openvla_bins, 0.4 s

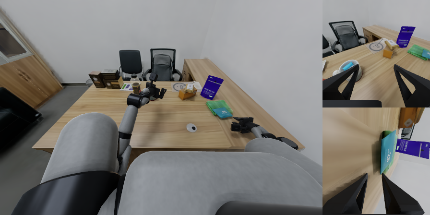R 527 92 649, -15 -25 96, -7 -96 -26, 35. L -9 -134 627, 55 -37 75, 82 42 -39, 89. Base. Camera 553, 1 -69 -72

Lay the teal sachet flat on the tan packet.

128 123 127 131 127 127 102 128 128 128 128 128 128 255 128 128 128
